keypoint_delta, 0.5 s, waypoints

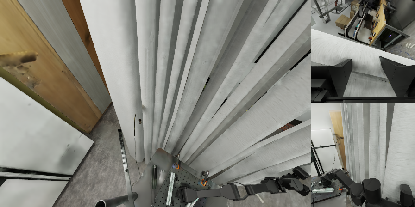R 920 927 41, 95 3 30, 8 93 -36, 62. Camera 1127, 0 86 52, 100 0 0

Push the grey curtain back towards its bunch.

R501503495502506495498498500
